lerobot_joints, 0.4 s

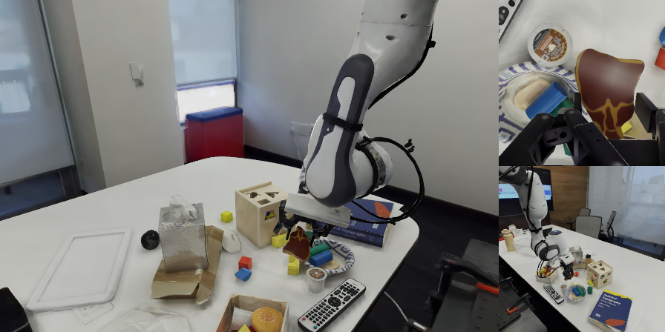R joints -12 38 1 -136 3 189 48, 526 -100 115, 25 -3 -97, 87 45 21, 55. Camera 154 534 599, 60 -71 -36, -77 -64 -2
{"j1.pos": -12.2, "j2.pos": 38.3, "j3.pos": 1.3, "j4.pos": -135.8, "j5.pos": 3.3, "j6.pos": 189.2, "j7.pos": 47.7, "grip.pos": 63}

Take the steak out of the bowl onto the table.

{"j1.pos": -14.5, "j2.pos": 38.4, "j3.pos": 7.8, "j4.pos": -133.5, "j5.pos": 14.8, "j6.pos": 185.6, "j7.pos": 62.1, "grip.pos": 18}
